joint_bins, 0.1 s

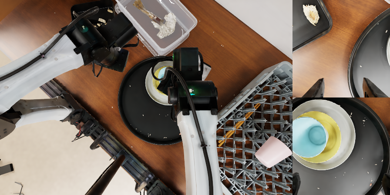R joints 42 105 95 -67 8 32, 309 0 182, 27 5 -96, 18 -98 0, 91. L joints -7 74 60 -66 -7 -32, 242 234 156, 18 9 -98, 42 -91 -1, 43. Camera 149 6 769, 11 11 -99, 67 -74 -1

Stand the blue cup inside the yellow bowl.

124 121 118 130 126 120 255 128 128 128 128 128 128 121
